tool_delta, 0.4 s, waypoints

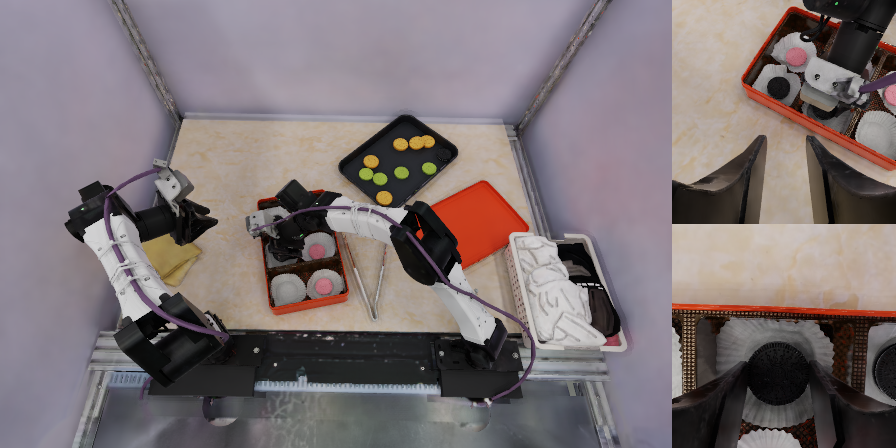R -139 897 406, -68 71 -17, -24 1 97, 45. L -264 680 390, 70 38 60, 65 1 -76, 29. Camera 932, 1 88 48, 100 -1 0

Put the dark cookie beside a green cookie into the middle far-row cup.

R499498502500499500492 L500500500500500500501
